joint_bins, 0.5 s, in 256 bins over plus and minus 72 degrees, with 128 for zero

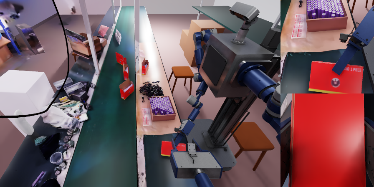R joints -101 125 45 -59 -55 21 96, 309 269 57, 61 61 -50, -10 -57 -82, 44. L joints 14 13 0 -75 27 -87 -76, 337 395 308, -3 -89 -45, -100 3 -1, 86. Camera 542 711 887, -3 -75 -66, -100 3 0

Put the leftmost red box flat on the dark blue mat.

128 127 128 127 129 128 127 227 128 128 128 128 128 128 128 255
